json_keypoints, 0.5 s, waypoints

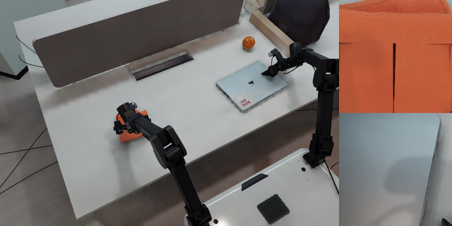R 518 -471 23, 54 38 -75, 30 -92 -25, 88. L 541 347 24, 52 -11 -85, -23 -97 -2, 88. Camera -157 526 1115, 51 -28 -82, -47 -88 1
{"right": {"points": [453.0, -516.7, 113.0, 501.8, -421.4, 36.5, 534.7, -521.0, 9.9]}, "left": {"points": [479.0, 360.1, 126.2, 528.2, 294.6, 23.1, 553.6, 399.8, 25.2]}}

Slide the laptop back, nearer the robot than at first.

{"right": {"points": [452.4, -516.5, 108.1, 500.6, -420.6, 31.8, 533.1, -520.0, 4.1]}, "left": {"points": [480.9, 361.4, 153.0, 528.0, 291.7, 51.8, 558.9, 395.4, 52.6]}}
